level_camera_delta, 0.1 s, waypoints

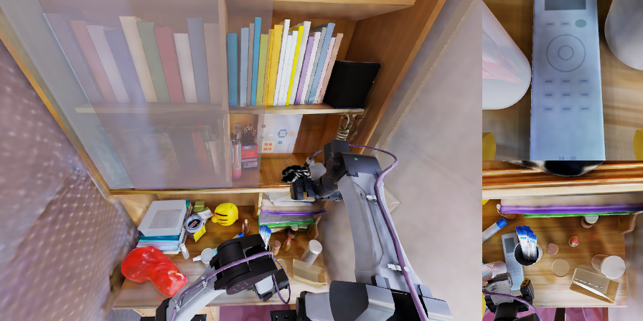R 253 412 385, -3 88 47, 100 2 3, 93. L 73 848 295, -13 80 58, 98 2 19, 76. Camera 896, 1 57 82, 100 -2 0

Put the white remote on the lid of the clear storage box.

R500500500 L501504502500501500501
